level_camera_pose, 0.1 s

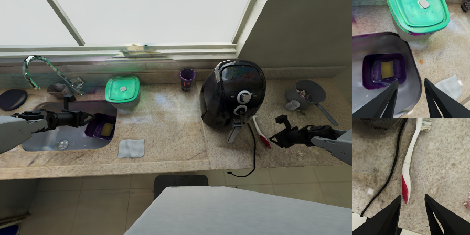R 513 661 188, -9 96 26, 91 -2 41, 43. L -430 612 277, 37 80 47, 92 -27 -27, 47. Base. Head 0 65. Camera 736, 1 91 41, 100 -1 0
R628665297491596526591498541043 L393653319537580547592473473047 B500500500 E500500

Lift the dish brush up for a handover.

R626667295489596525591499542044
